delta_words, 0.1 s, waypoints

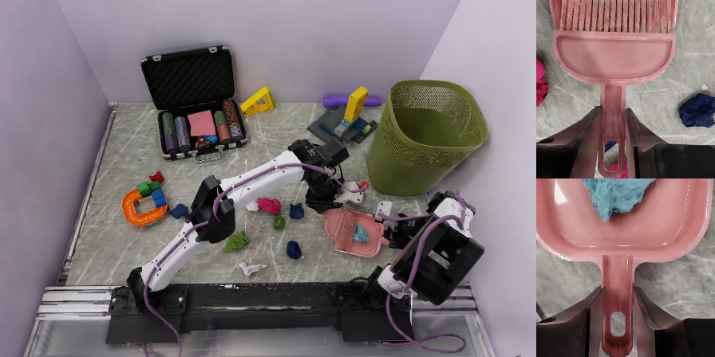R 384 895 340, -44 88 19, 35 -3 94, 26. L 181 840 418, 48 85 -20, -38 0 -93, 21. Camera 947, 2 85 52, 100 -3 0

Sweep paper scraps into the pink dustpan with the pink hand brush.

R left 3 near 1 cw 1 tipleft 1 close 26 L left 20 up 30 away 10 tipnear 2 ccw 3 tipright 4 close 21
